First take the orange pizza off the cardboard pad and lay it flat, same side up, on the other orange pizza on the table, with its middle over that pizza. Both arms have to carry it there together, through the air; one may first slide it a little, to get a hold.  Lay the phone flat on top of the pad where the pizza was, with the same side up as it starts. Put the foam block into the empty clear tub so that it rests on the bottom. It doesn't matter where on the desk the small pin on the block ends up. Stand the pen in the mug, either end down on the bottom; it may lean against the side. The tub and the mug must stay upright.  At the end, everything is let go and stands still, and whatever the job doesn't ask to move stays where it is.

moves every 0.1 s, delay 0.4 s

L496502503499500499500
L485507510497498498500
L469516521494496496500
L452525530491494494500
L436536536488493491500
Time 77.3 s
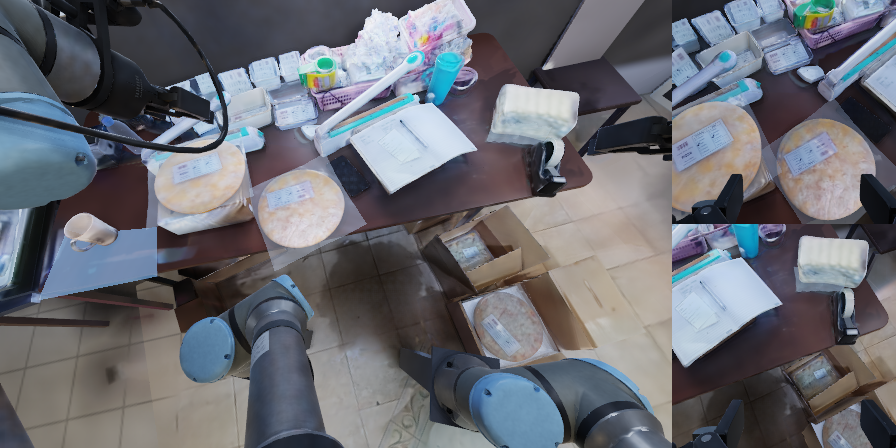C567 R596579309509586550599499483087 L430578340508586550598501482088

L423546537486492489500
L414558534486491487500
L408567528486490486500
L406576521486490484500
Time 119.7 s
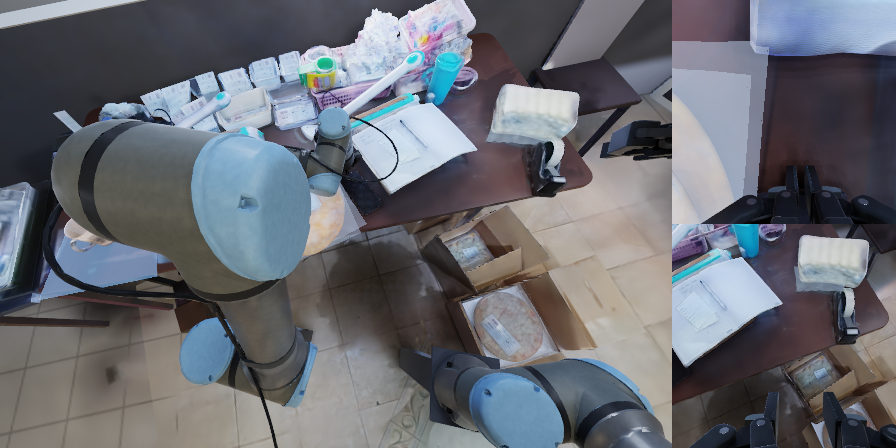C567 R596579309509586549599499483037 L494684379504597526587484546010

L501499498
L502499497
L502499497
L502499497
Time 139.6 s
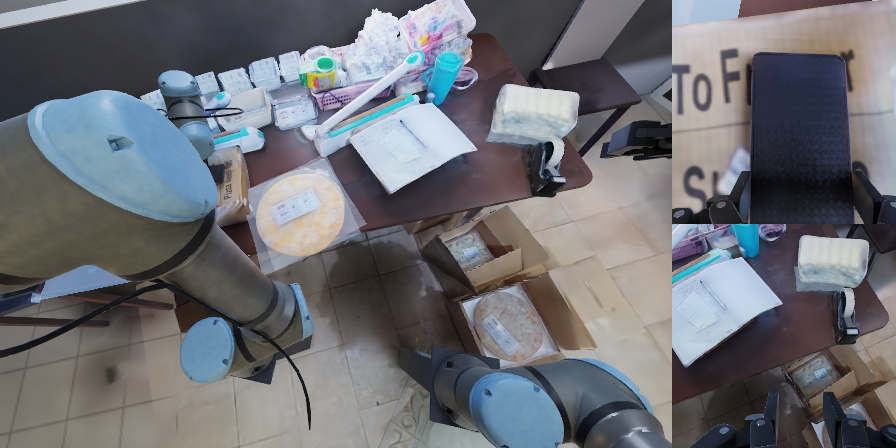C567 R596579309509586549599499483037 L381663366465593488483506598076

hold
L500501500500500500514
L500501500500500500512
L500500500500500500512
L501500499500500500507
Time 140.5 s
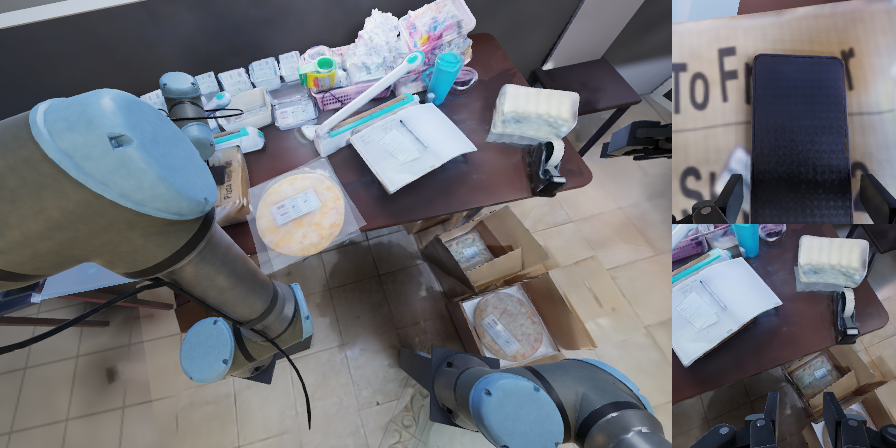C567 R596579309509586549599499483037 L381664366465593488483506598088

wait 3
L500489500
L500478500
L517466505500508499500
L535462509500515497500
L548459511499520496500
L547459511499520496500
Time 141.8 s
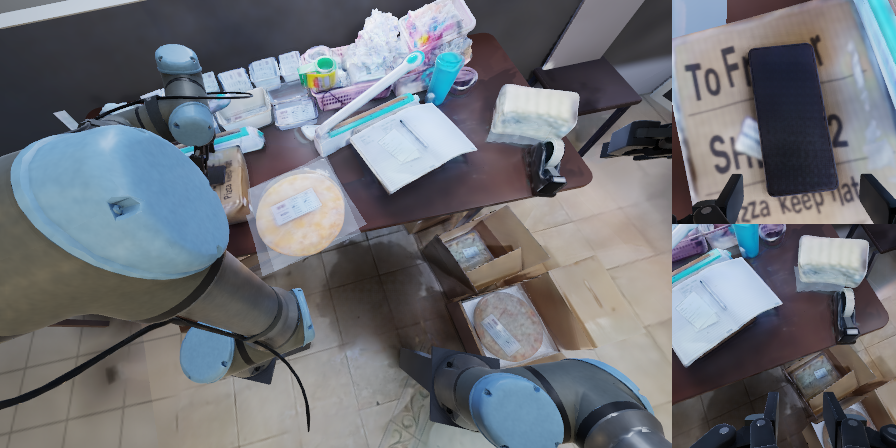C567 R596579309509586549599499483037 L393648368467594494501507600088

hold
hold
L505503511500504499500
L522511537500514497500
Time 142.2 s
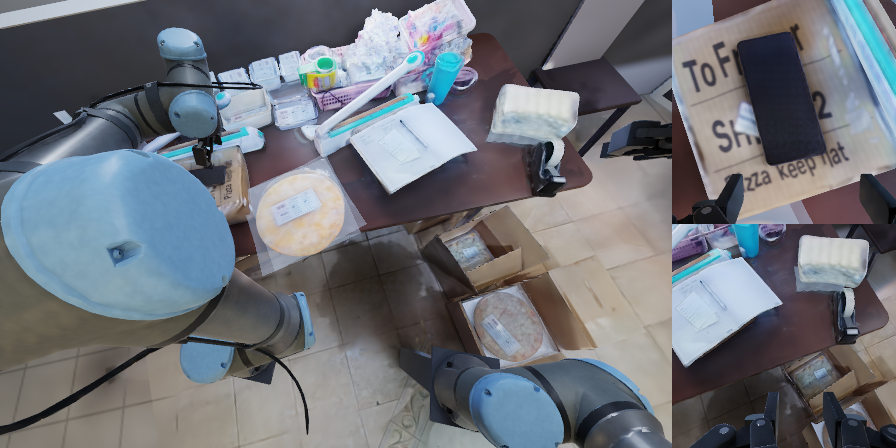C567 R596579309509586549599499483037 L399644369468595496509507599088

L549524572499527494500
L578540597499538492500
L603554606499544492500
L572538566499529495500
L579543559499530495500
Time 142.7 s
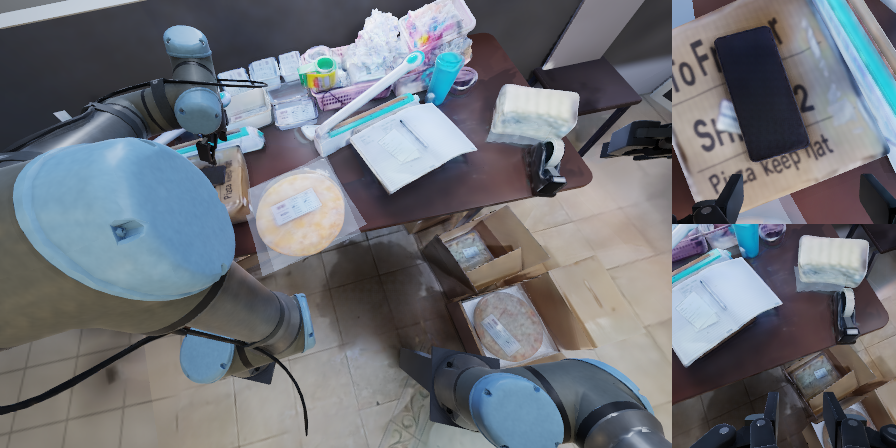C567 R596579309509586549599499483037 L403646377470595499519507598088

L589548554499532494500
L609560560500537494500
L573541532500523496500
L533520513500510498500
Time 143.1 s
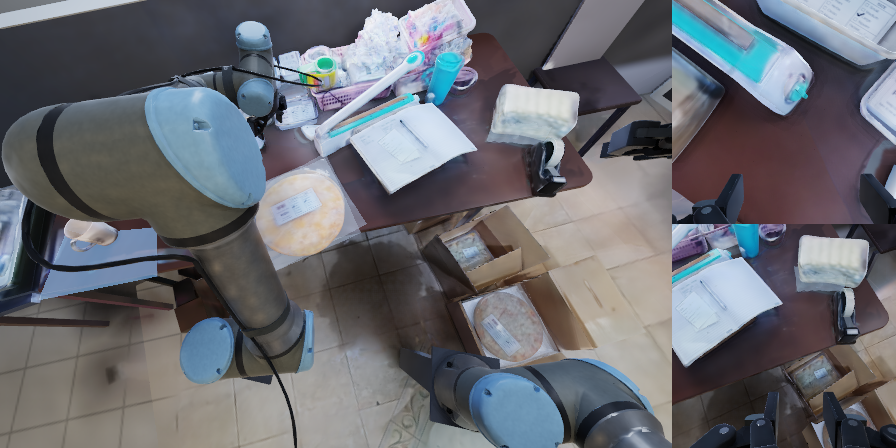C567 R596579309509586549599499483037 L433661409480598509561505579088

L509505503
hold
hold
hold
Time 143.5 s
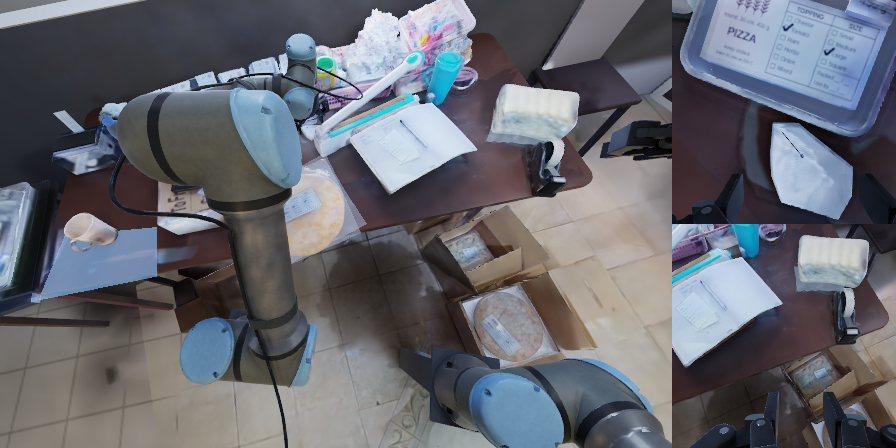C567 R596579309509586549599499483037 L464678425491598515585500553088

hold
L501503500
L501506501
L501507502
L500506502
L500505502
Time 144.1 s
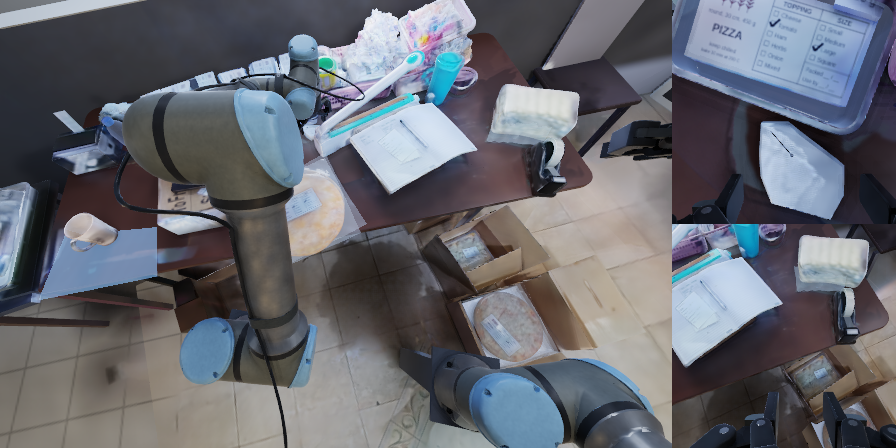C567 R596579309509586549599499483037 L465679425491599515586500552088

L500505501
L500505501
L499504501
L499505500
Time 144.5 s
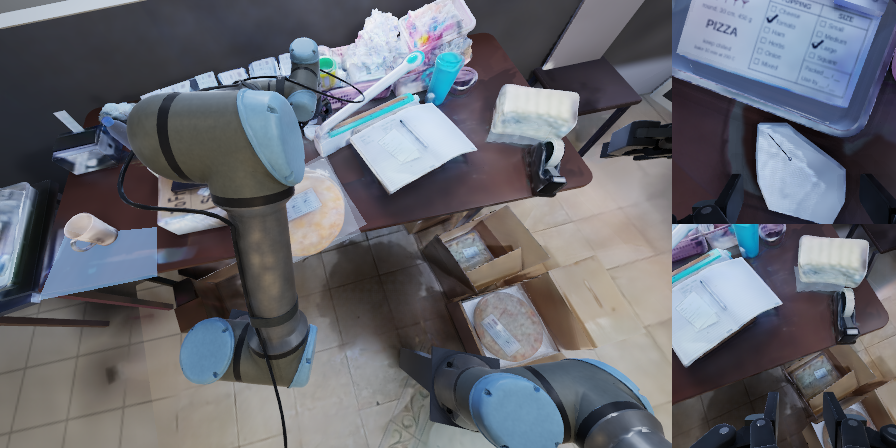C567 R596579309509586549599499483037 L465681426491599514586500552088

L499504500
L499504500
L499504500
L499504500
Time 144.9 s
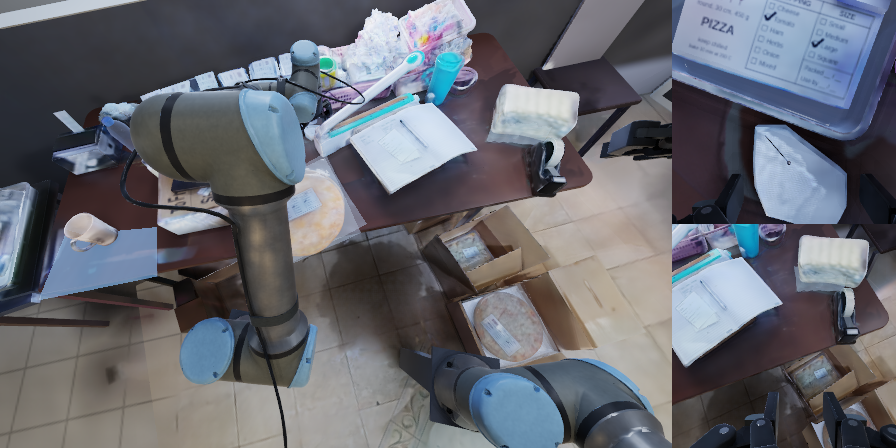C567 R596579309509586549599499483037 L465683426491599515586500552088

L499503500
L499503500
L499504500
L499504500
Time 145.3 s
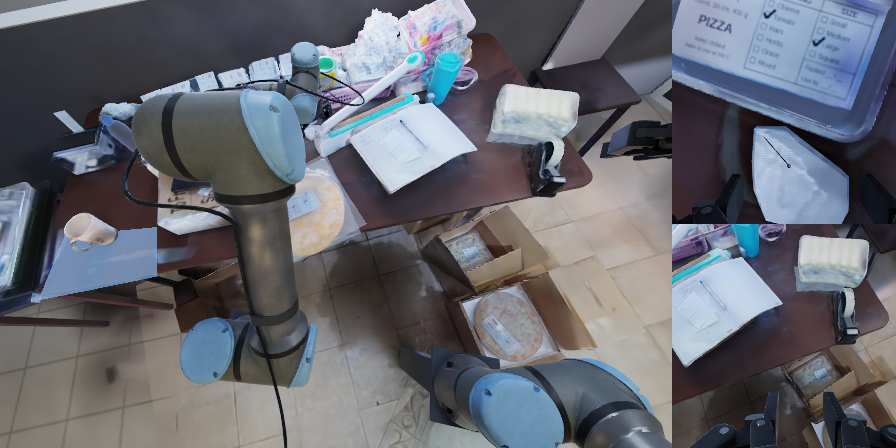C567 R596579309509586549599499483037 L465684426491599515586500552088

L499504500
L499503500
L499504500
L499503500
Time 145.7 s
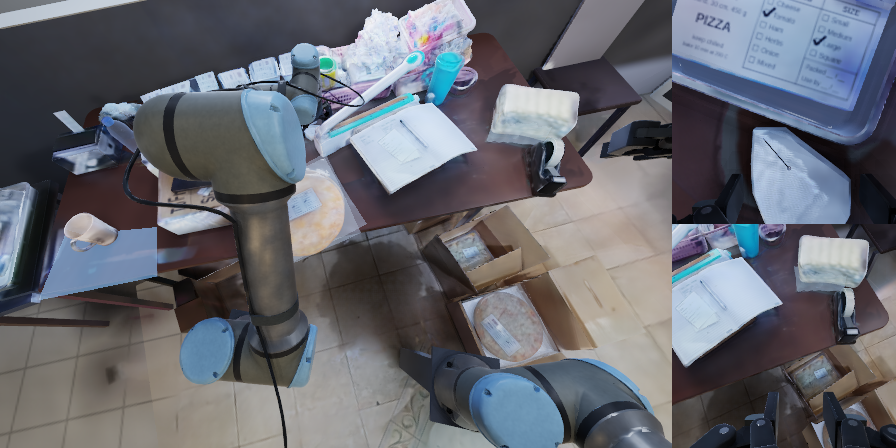C567 R596579309509586549599499483037 L465685427491599515586500552088

L500502500
hold
hold
hold
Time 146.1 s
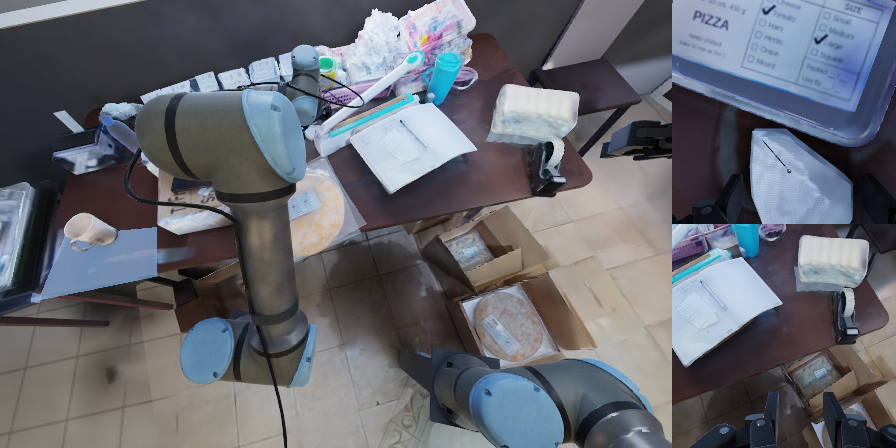C567 R596579309509586549599499483037 L465686427491599515586500552088

L500500500500501500460
L500500500500501500460
L500500500500500500460
L499500500500500500460
L499500500500500500460
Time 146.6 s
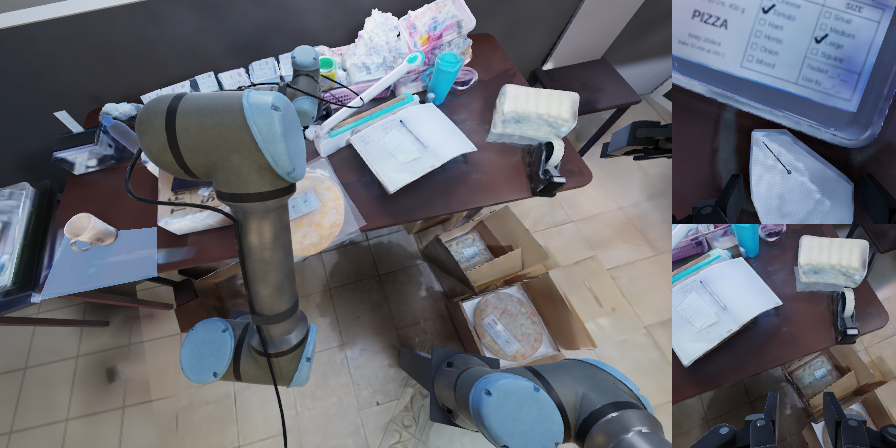C567 R596579309509586549599499483037 L465686427491599515586500552087

L499500500500500500460
L500500500500500500460
hold
hold
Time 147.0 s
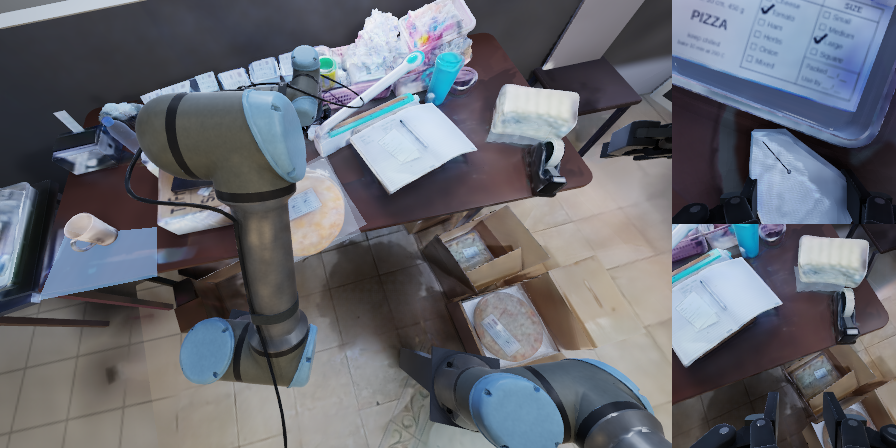C567 R596579309509586549599499483037 L465686427491599515586500551064

hold
hold
L500485500
L500470500
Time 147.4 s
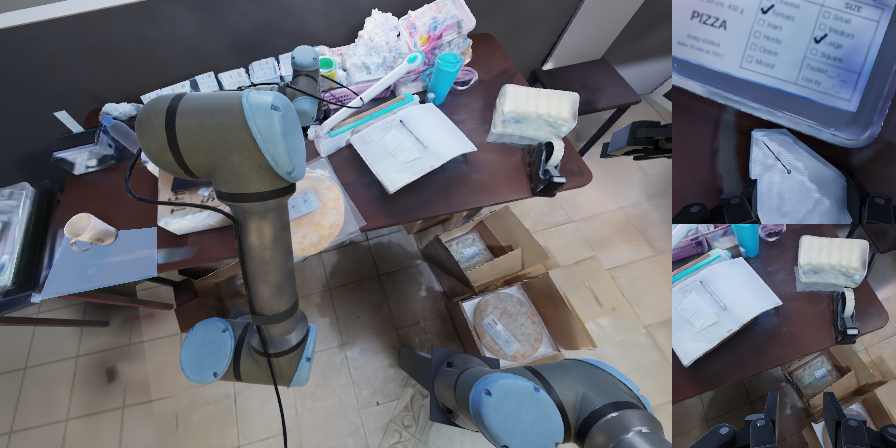C567 R596579309509586549599499483037 L465686427491599515586500551064

L488457502500497500490
L476456504501494500490
L464458514501495500490
L461459523
L459459530
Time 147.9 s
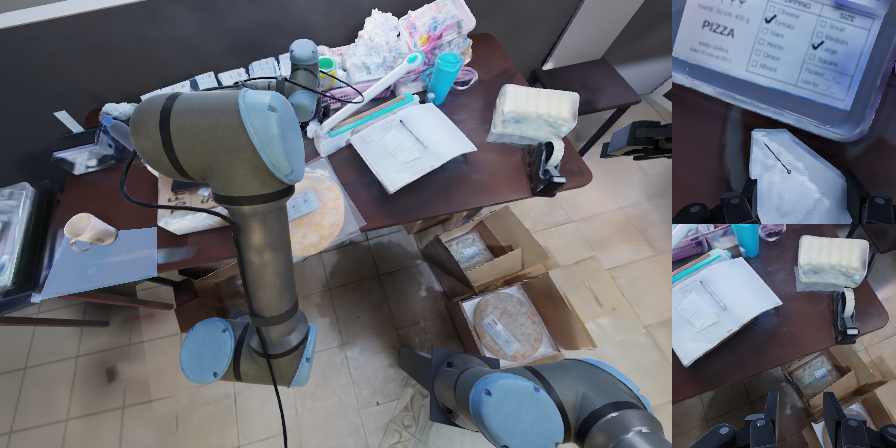C567 R596579309509586549599499483037 L464680427491599514586500551064

L460461529
L460462529
L460463528
L460463528
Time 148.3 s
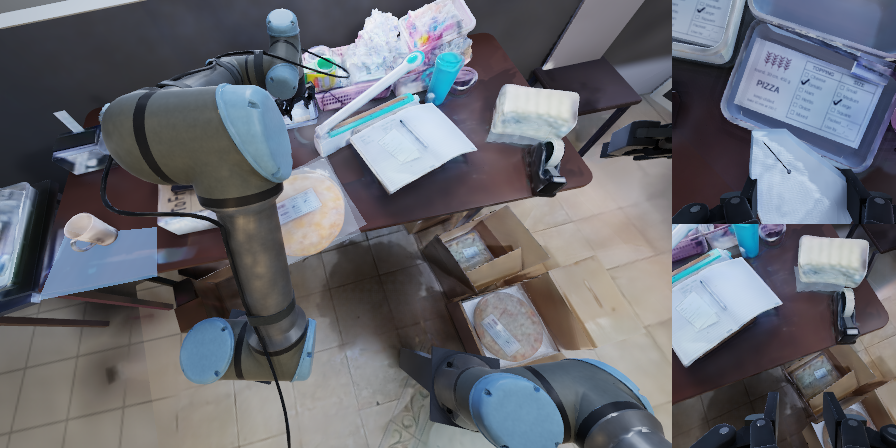C567 R596579309509586549599499483037 L452665432491599514583500555063

L460463528
L459463529
L459463528
L474477518
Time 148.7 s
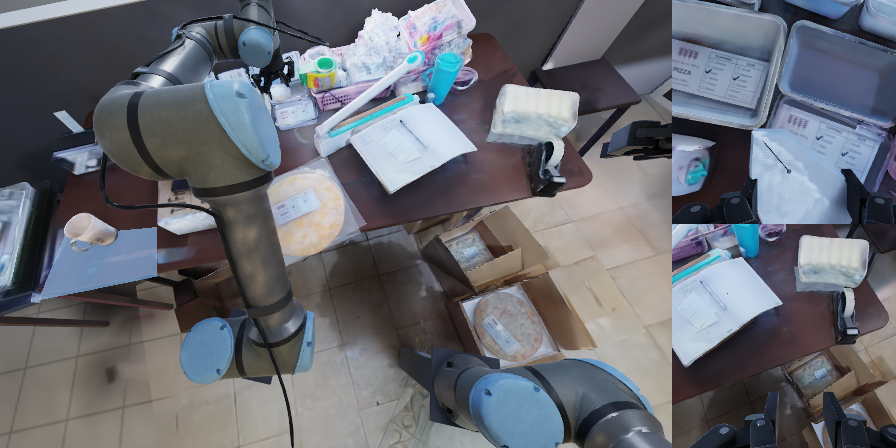C567 R596579309509586549599499483037 L437651443491599514583500555063

L490491507
hold
hold
hold
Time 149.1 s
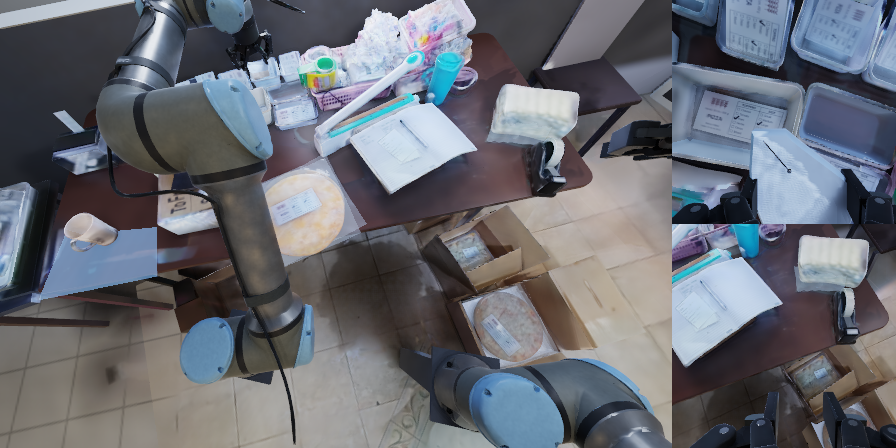C567 R596579309509586549599499483037 L423637453491598515583500555063

hold
L508519512
L527564536500498500490
L545606553500496500490
L543603545500495500490
L523556521
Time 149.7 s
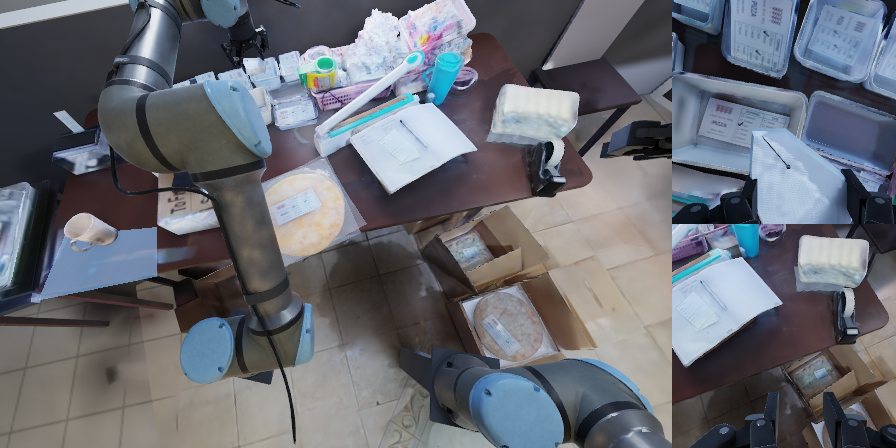C567 R596579309509586549599499483037 L422637455491599514583500555063

L506515505
hold
hold
hold
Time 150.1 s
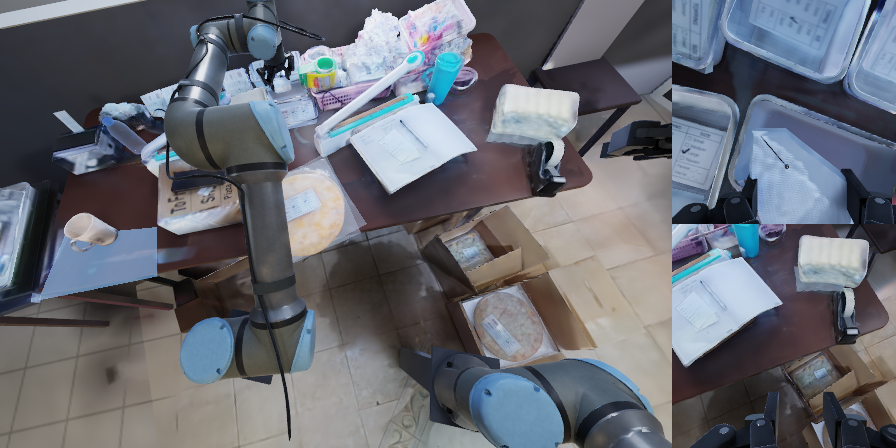C567 R596579309509586549599499483037 L435668469490599514581500559063

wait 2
L501503503500499500490
L502507505500498500490
L502513504
L501516501
L500516499
L500516499
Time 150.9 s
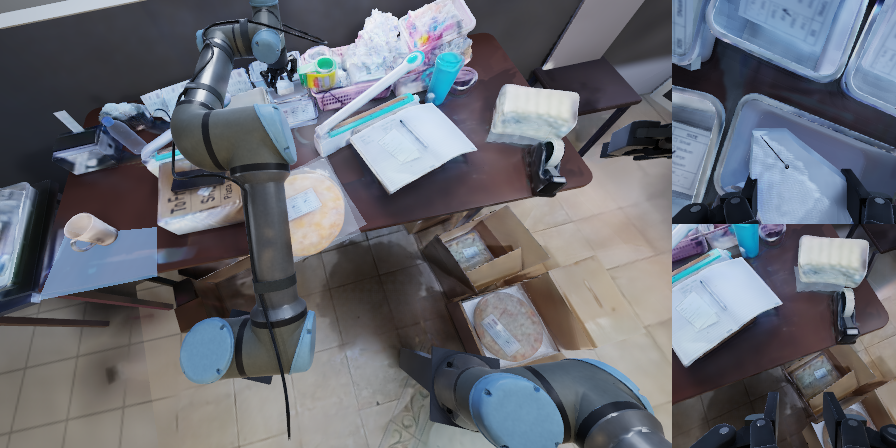C567 R596579309509586549599499483037 L436670471490598514580499560063

L500514499
L500512500
L500511499
L500511499
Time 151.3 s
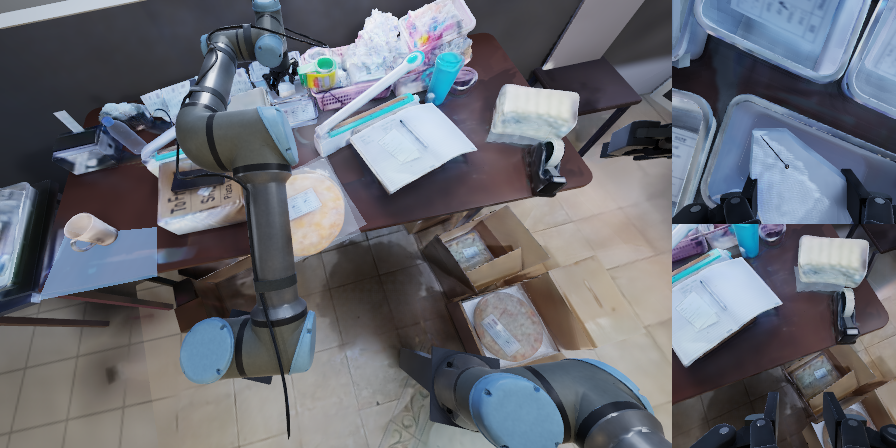C567 R596579309509586549599499483037 L436674471490598514579499561063

L500511499
L500511499
L500510499
L500509499
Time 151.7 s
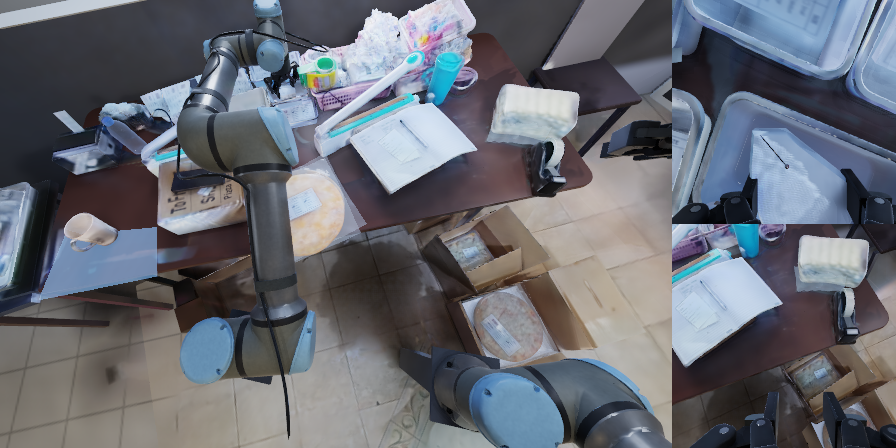C567 R596579309509586549599499483037 L436677471490598514579499561063

L500509499
L500508499
L500508499
L500507499
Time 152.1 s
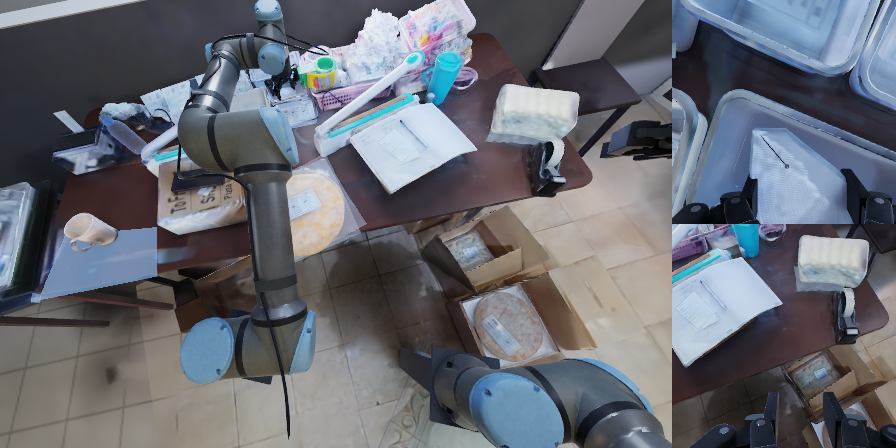C567 R596579309509586549599499483037 L436679471490598514579499561063

L500507499
L500507500
L500508500
L500507499
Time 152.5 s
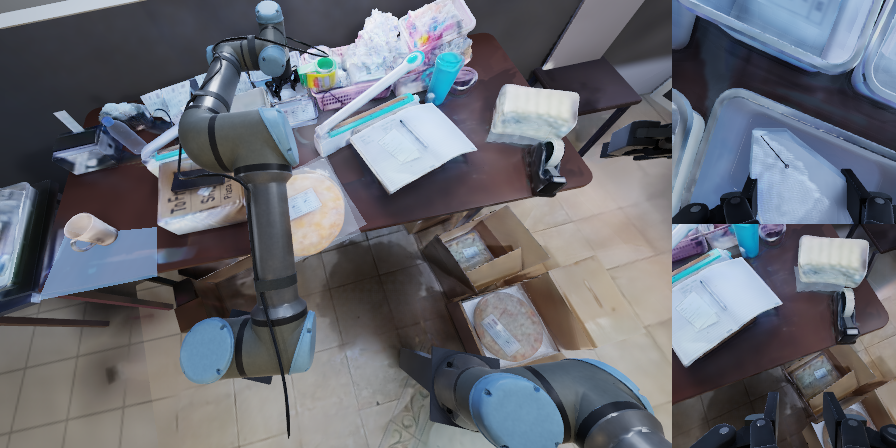C567 R596579309509586549599499483037 L436681471490598514579499561063

L500506499
L500506499
L500504500
L500505500
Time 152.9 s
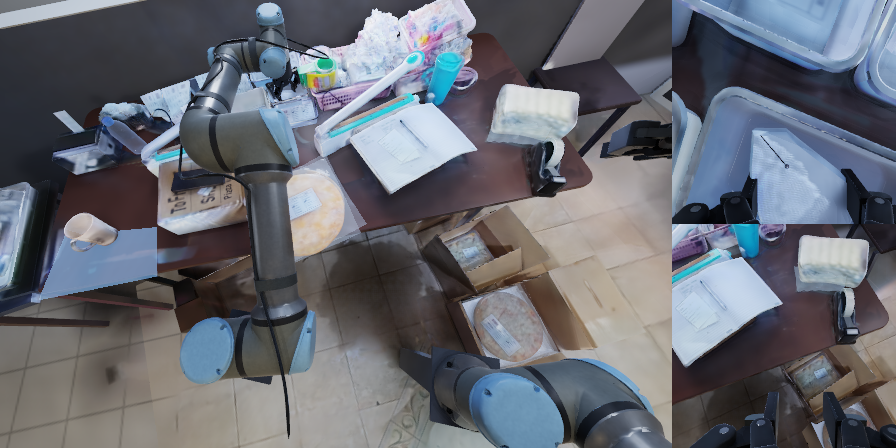C567 R596579309509586549599499483037 L436682471490598514579499561063

L500506500
L500507499
L500505500
L500504499
L500503500
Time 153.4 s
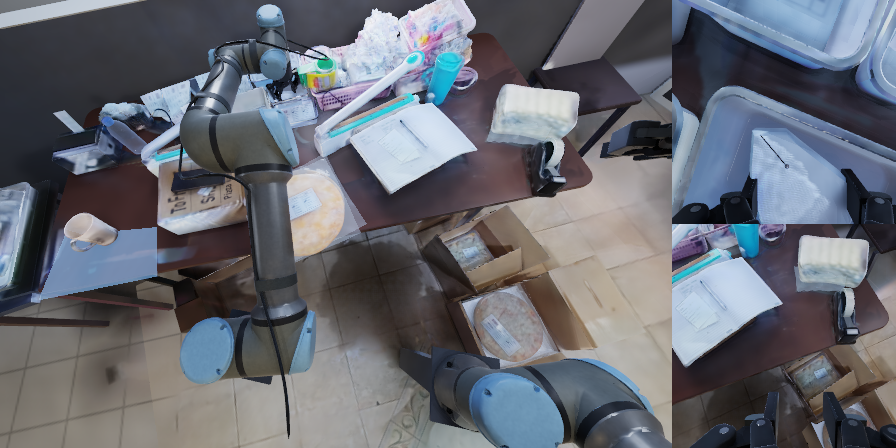C567 R596579309509586549599499483037 L436683471490598514579499561063

L500503499
L500502500
L500502499
L500502499
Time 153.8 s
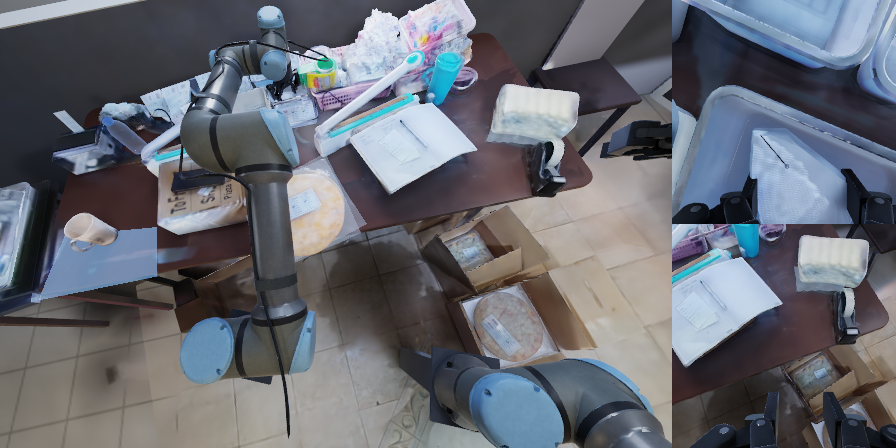C567 R596579309509586549599499483037 L436684471490598514579499561063

hold
hold
hold
L500500500500500500514
L500500500500500500512
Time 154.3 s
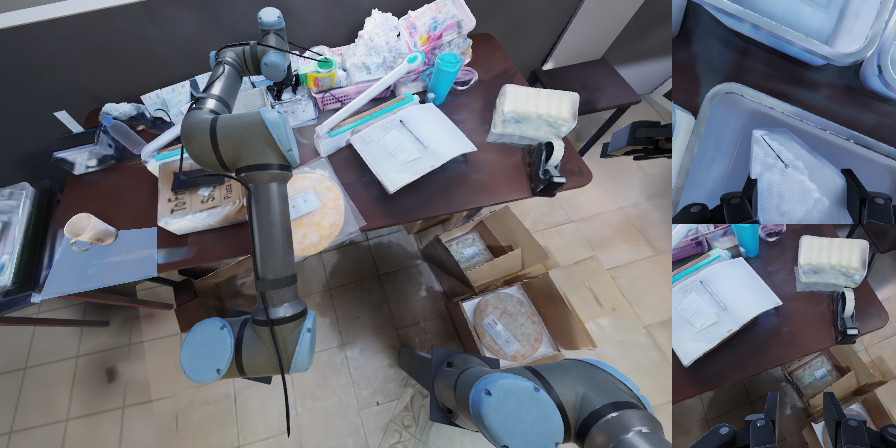C567 R596579309509586549599499483037 L436685471490599514579500561063

L500500500500500500512
L500500500500500500507
hold
hold
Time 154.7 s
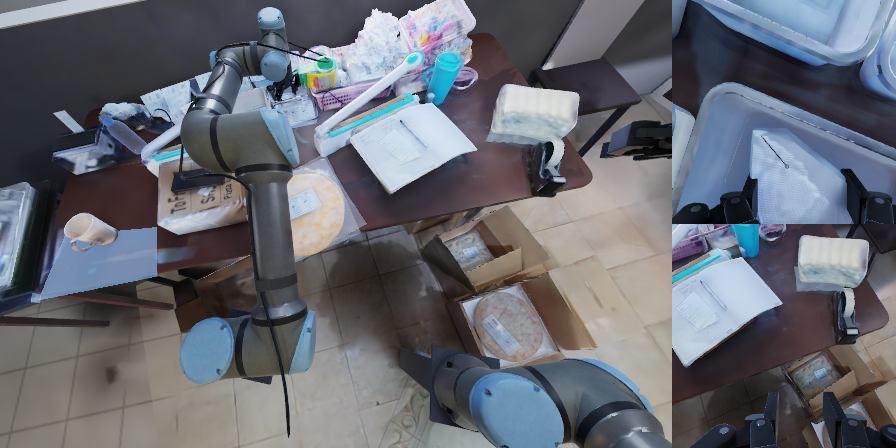C567 R596579309509586549599499483037 L436685471490599514579500561066

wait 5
L500485500
L500471500
L500458501
L500457501
L496457496
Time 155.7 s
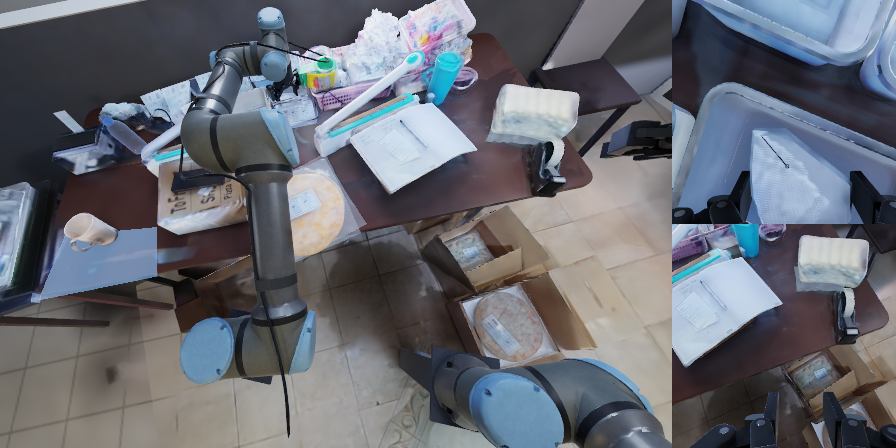C567 R596579309509586549599499483037 L436685471490599514579500561075

L493457491
L490454479
L489453469
L489451463
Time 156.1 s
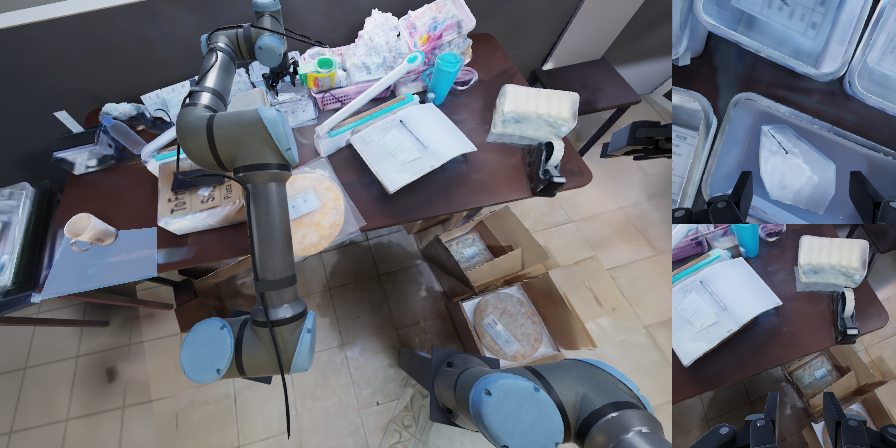C567 R596579309509586549599499483037 L436672471490599513579500561075

L490451463
L490452463
L490451463
L490451463
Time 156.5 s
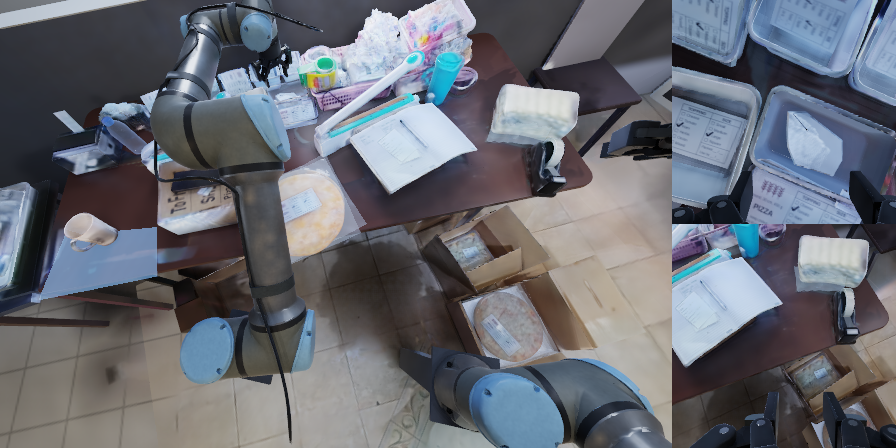C567 R596579309509586549599499483037 L433656462490599513579500561075

L490452463
L490453462
L490453462
L490452462
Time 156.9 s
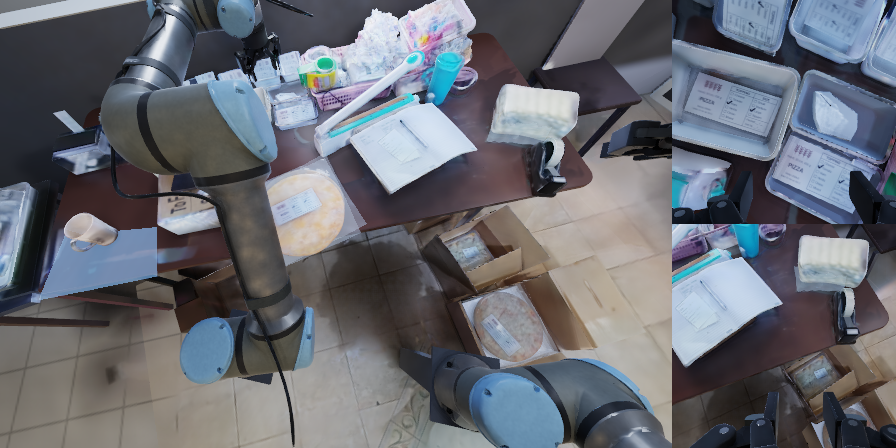C567 R596579309509586549599499483037 L429639449490599514579500561075

L490452463
L490453463
L490453462
L490453462
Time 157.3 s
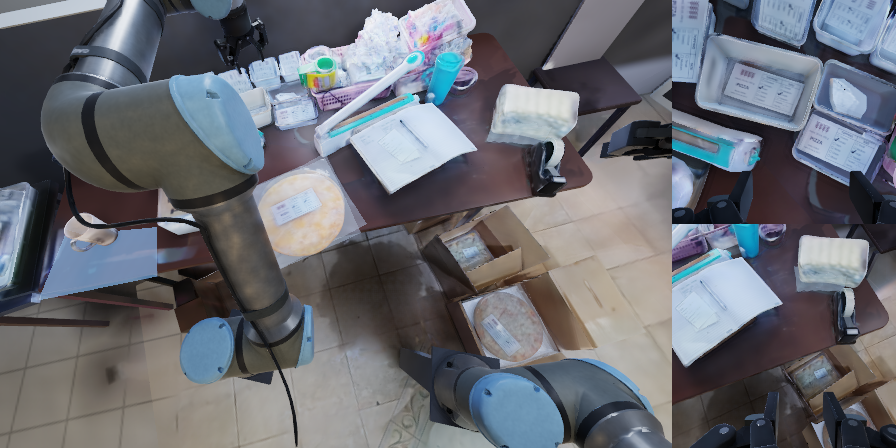C567 R596579309509586549599499483037 L426622435490599514579500561075

L490453462
L494470476
L498487490
hold
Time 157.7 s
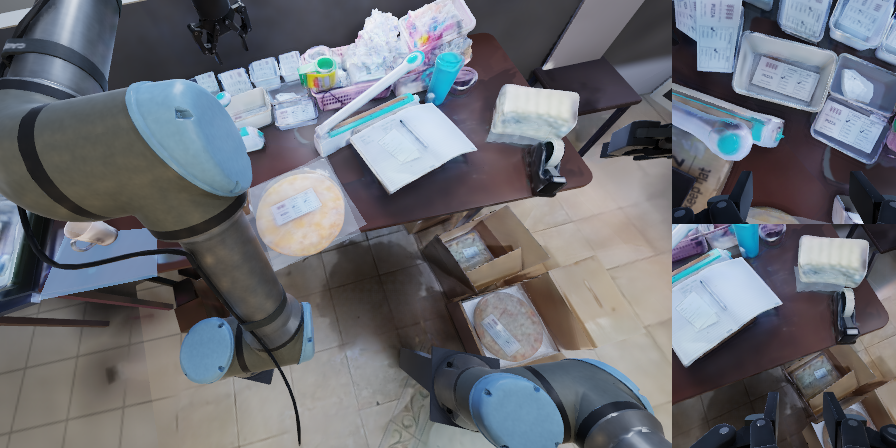C567 R596579309509586549599499483037 L422605421490599514579500561075

hold
L506503502
L524512508500500502500
L550525516500501504500
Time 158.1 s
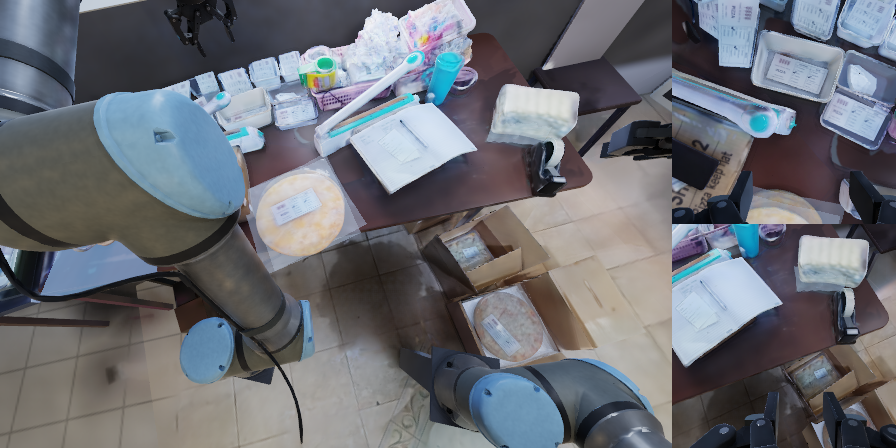C567 R596579309509586549599499483037 L420595414490599514579500561075

L578539522501501506500
L601550521502502507500
L623558515504502508500
L639564505505502508500
L592542499504501505500
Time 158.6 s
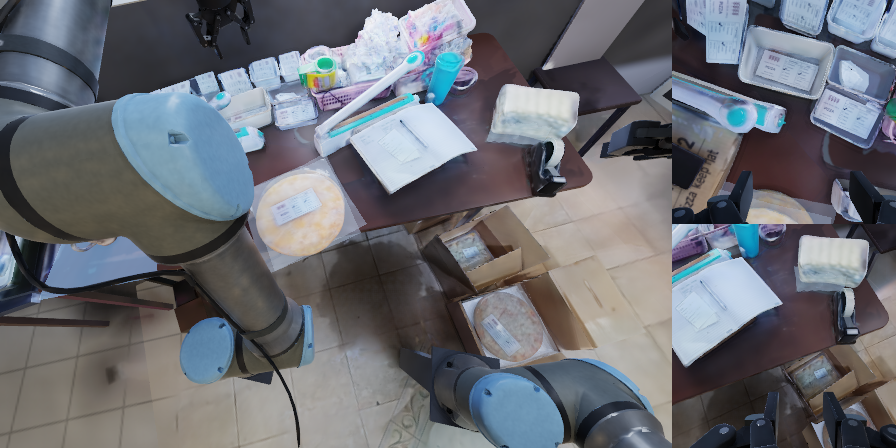C567 R596579309509586549599499483037 L432601417487598514580502560075

L596544490505502504500
L611550478507503505500
L599543479506502504500
L591541471507502503500
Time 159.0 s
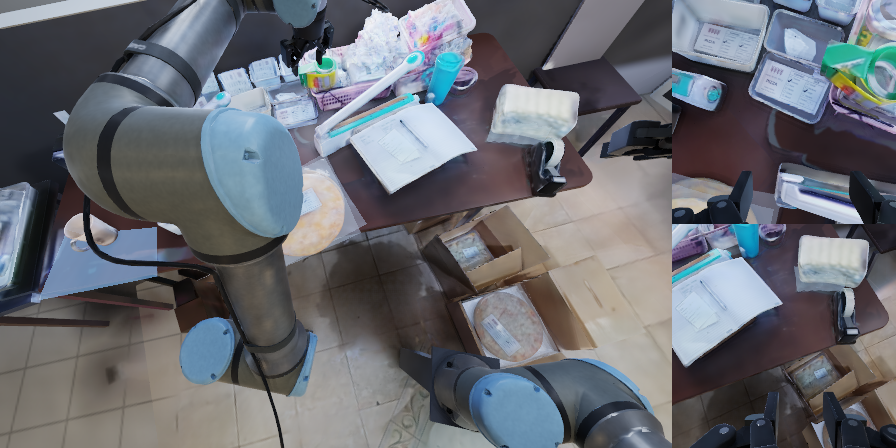C567 R596579309509586549599499483037 L475621421478596520581507559075

L597544461508502503500
L585539464507503502500
L569533464506502502500
L565532461507502501500
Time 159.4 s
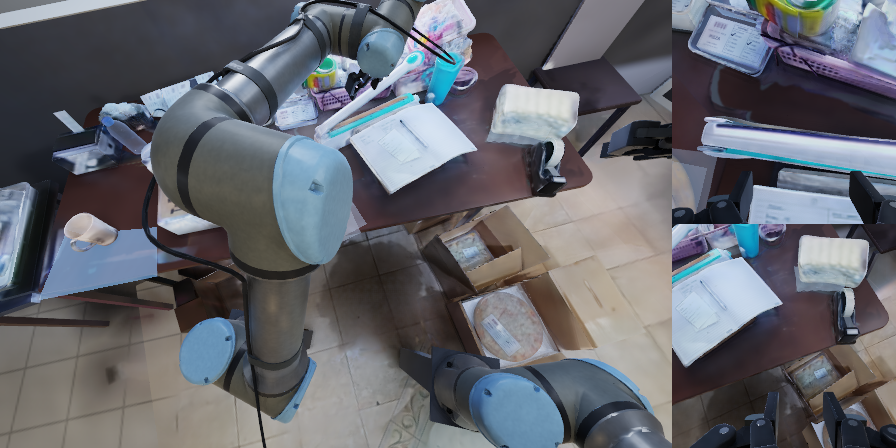C567 R596579309509586549599499483037 L510636415474593527582506557075

L575535453508502501500
L544522469505501500500
L519510487
L504503497
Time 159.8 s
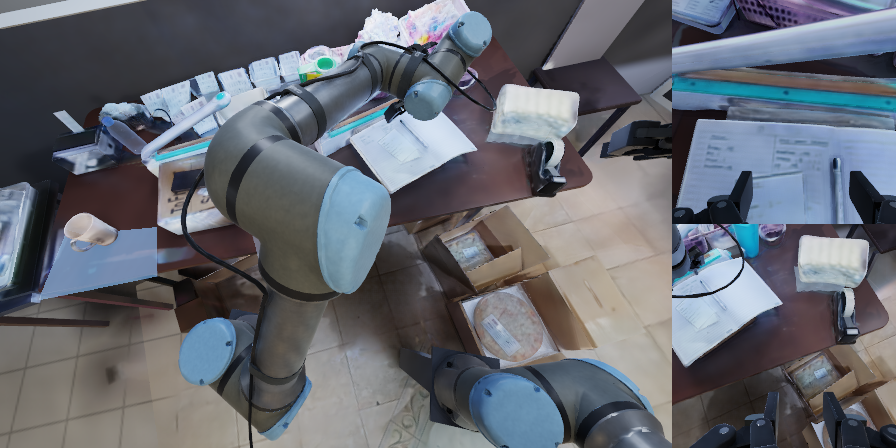C567 R596579309509586549599499483037 L540650401473589536583503555075

hold
hold
hold
L500502500500501500460
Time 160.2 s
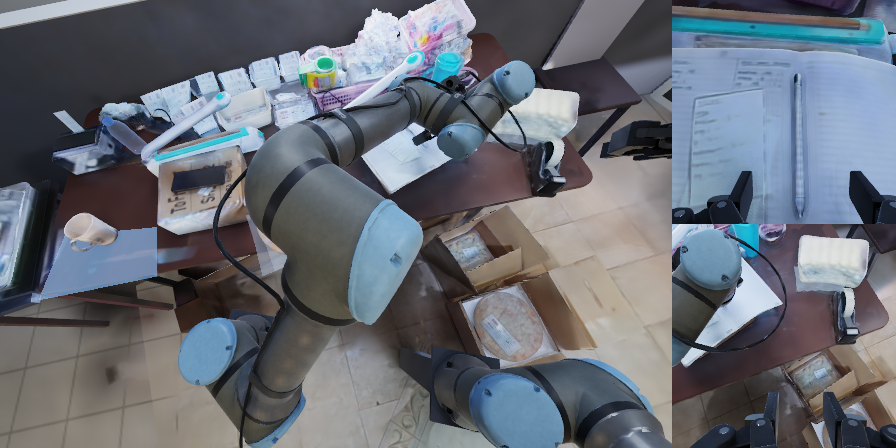C567 R596579309509586549599499483037 L556658391473587542584500554075

L500504500500501500460
L500506500500501500460
L500505500500500500470
L500506500500500500486
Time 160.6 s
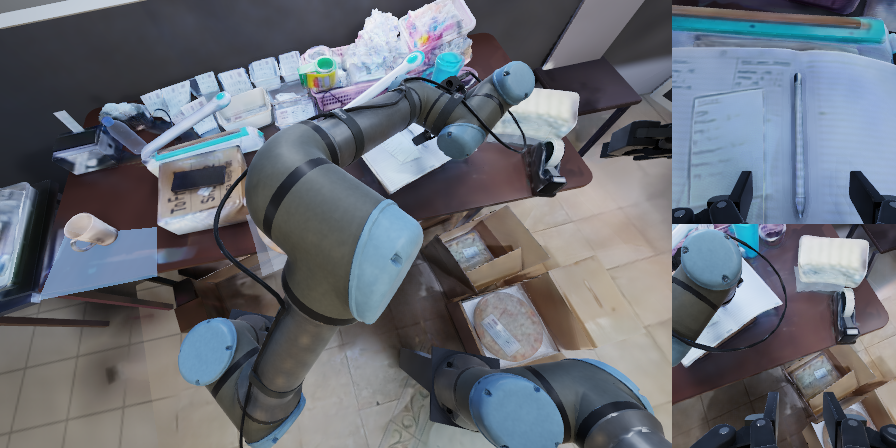C567 R596579309509586549599499483037 L556658391473587542584500554075

L500505500500500500494
L500505500
L500504500
L500504500
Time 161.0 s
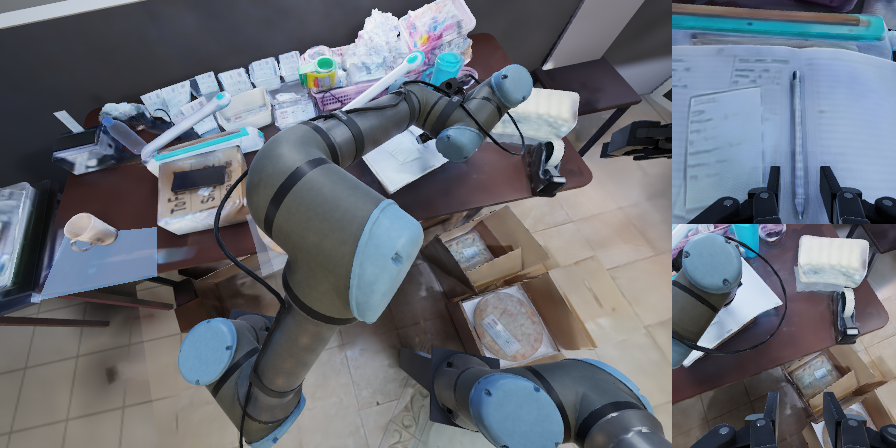C567 R596579309509586549599499483037 L556659391473586543585500553031

L500504500
L500504499
L500504499
L500504499
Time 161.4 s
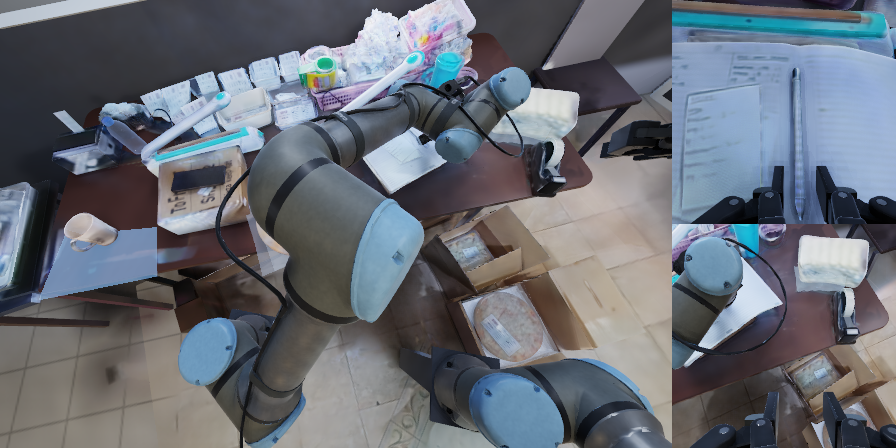C567 R596579309509586549599499483037 L556660391474586543585500553028

L500504500
L500504500
L500504500
L500504500
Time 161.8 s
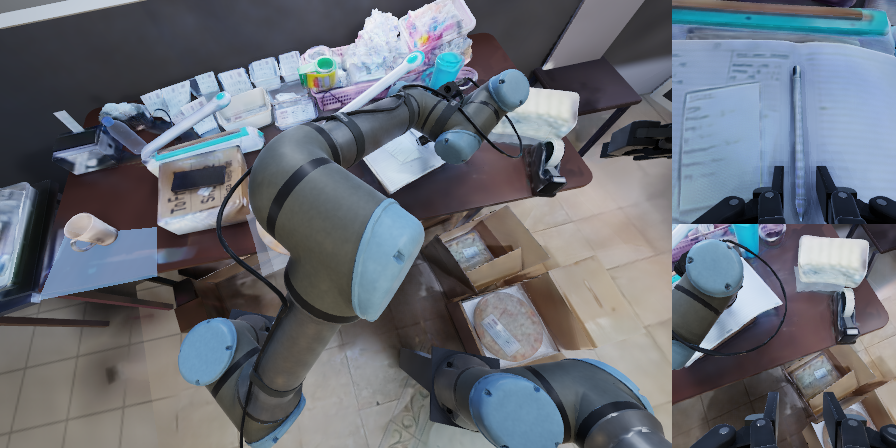C567 R596579309509586549599499483037 L556661391473586543585500553028

L500504499
L500503499
hold
hold
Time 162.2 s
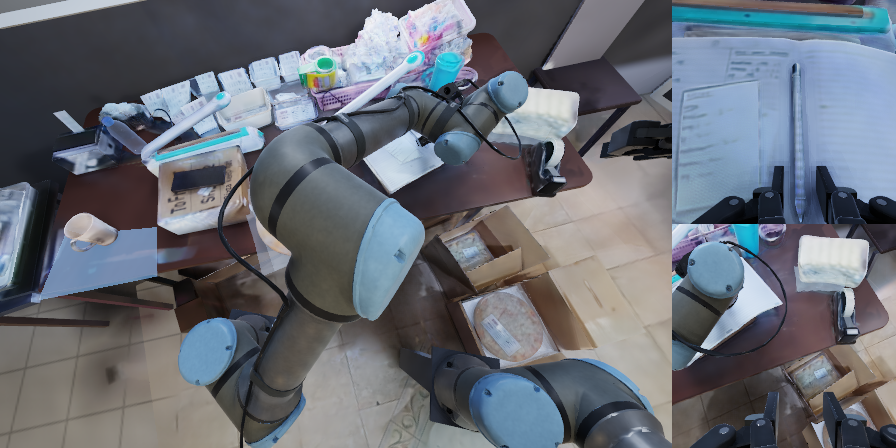C567 R596579309509586549599499483037 L556662391474586543585500553028

hold
L500501500499500500472
L500501500499500500472
L500501500499500500474
L499501500500500500490
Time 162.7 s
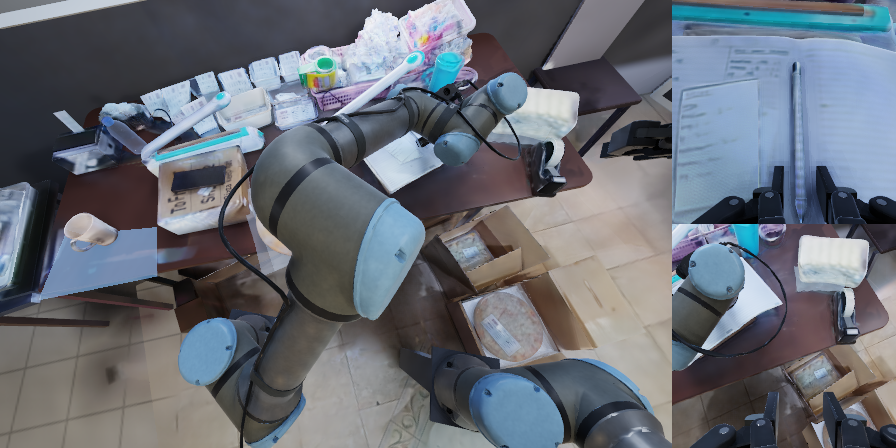C567 R596579309509586549599499483037 L556663391473586543585500553028

L499501500500500500493
L499501500500500500493
L499501500500500500493
hold
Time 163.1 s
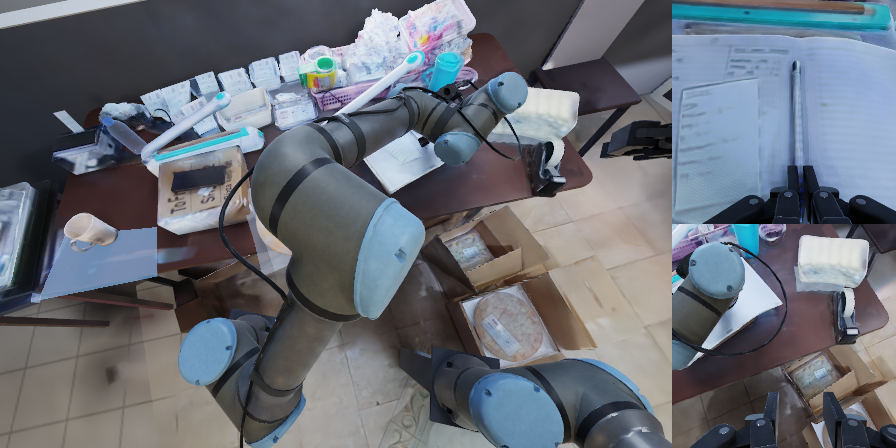C567 R596579309509586549599499483037 L556663391473587542585500553007

hold
hold
hold
L499488500
